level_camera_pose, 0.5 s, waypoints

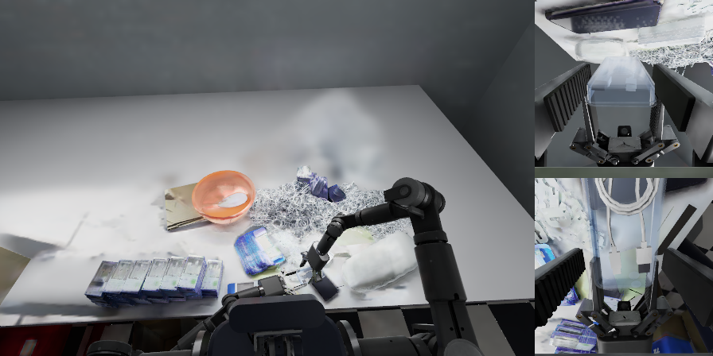R 160 1172 490, -22 97 -8, 37 1 -93, 73. L 142 1190 482, 90 24 37, -38 -3 93, 59. Camera 1280, -1 74 67, 100 1 0
R540793372478597492537501407073 L535798370590524537462497593059

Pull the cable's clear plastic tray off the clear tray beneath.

R536792371478597493537502407075 L535798370590525537462497593047
